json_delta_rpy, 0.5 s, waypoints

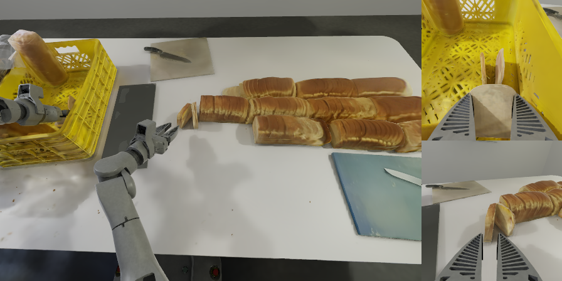R 672 -61 79, 81 -32 -49, -35 -94 2, 31. L 723 399 89, 58 9 -81, 17 -99 1, 84. Camera 226 -250 721, 51 4 -86, 3 -100 -3

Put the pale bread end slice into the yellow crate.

{"right": {"position": {"x": 9.7, "y": 11.5, "z": -2.6}, "rotation": {"roll": 0.3, "pitch": -1.1, "yaw": -2.9}, "grip": 0.27}, "left": {"position": {"x": 6.6, "y": 2.7, "z": -22.7}, "rotation": {"roll": -0.2, "pitch": 1.4, "yaw": 0.6}}}
